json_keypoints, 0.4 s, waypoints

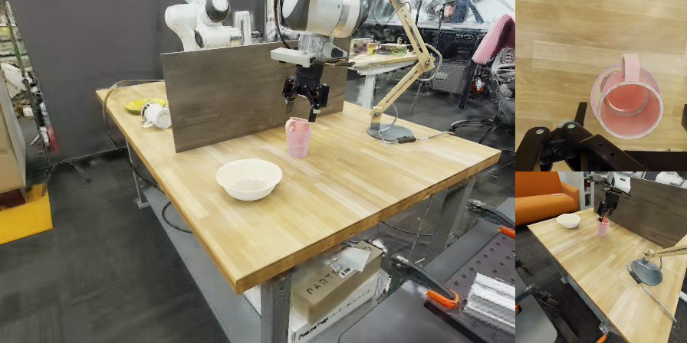R 670 -56 111, 0 22 -97, 100 5 1, 87. Camera 13 547 421, 72 -50 -48, -58 -82 -2
{"arm": {"points": [669.4, -82.5, 228.1, 616.1, -58.2, 110.4, 723.3, -53.1, 111.9]}}

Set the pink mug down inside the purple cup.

{"arm": {"points": [667.2, -83.0, 300.2, 612.3, -58.8, 183.2, 719.7, -53.5, 183.3]}}
